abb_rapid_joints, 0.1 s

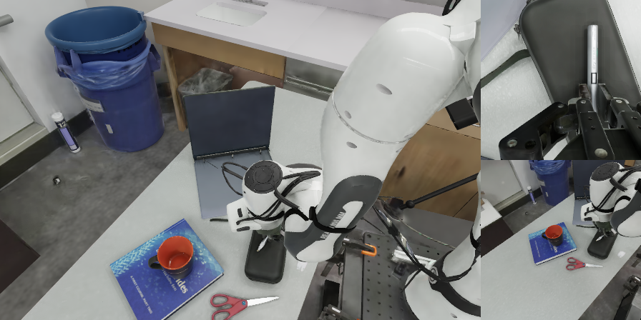R joints 18 23 -22 -148 -17 168 -59, 414 -70 68, -5 -22 -97, -96 29 -1, 10. Camera 370 341 809, 20 -65 -73, -96 -29 0
MoveAbsJ [17.5,23.1,-21.9,-148.4,-17.1,167.5,-59.3], vmax, fine, tool0;
g_MoveTo 9.8;

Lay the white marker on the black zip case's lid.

MoveAbsJ [17.3,23.4,-21.5,-148.2,-16.9,167.7,-59.4], vmax, fine, tool0;
g_MoveTo 0.3;
